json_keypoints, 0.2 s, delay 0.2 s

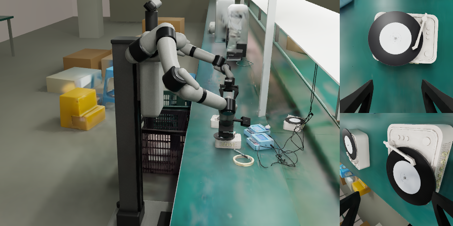R 398 -77 102, -1 72 -70, 1 -70 -72, 89. L 408 285 119, -4 -47 -88, -100 9 0, 60. Base. Camera 374 -1905 840, -13 93 -34, 99 13 0
{"right": {"points": [399.4, -163.3, 185.2, 397.3, -39.3, 140.5, 398.5, -115.3, 62.5]}, "left": {"points": [413.3, 341.1, 224.5, 368.5, 288.7, 118.5, 447.7, 281.2, 118.6]}, "base": [0.0, 0.0, 0.000]}

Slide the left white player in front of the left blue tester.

{"right": {"points": [403.0, -161.1, 202.8, 401.0, -36.5, 159.1, 403.7, -112.7, 79.9]}, "left": {"points": [413.2, 340.9, 224.6, 368.7, 288.6, 118.6, 447.5, 281.2, 118.7]}}
